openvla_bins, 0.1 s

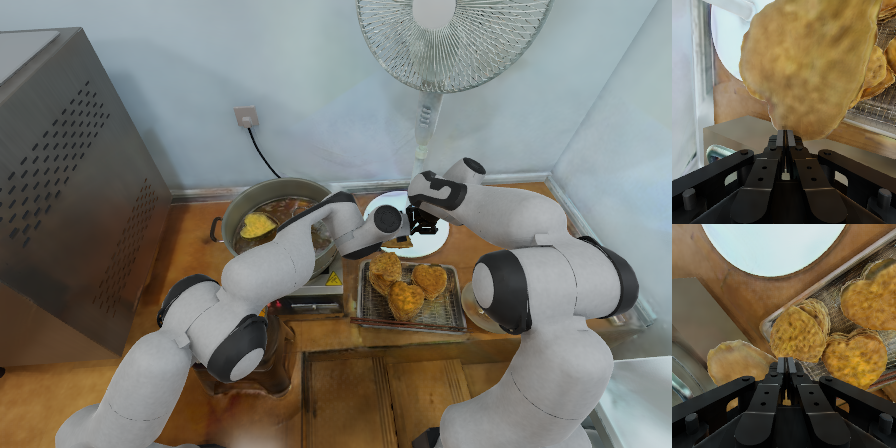R 255 22 1112, -33 53 78, 72 67 -16, 2. L 122 37 1104, 0 15 99, 13 98 -15, 1. Camera 1201, -3 -63 -77

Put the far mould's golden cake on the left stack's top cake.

128 138 140 128 128 128 0 128 138 141 128 128 128 1
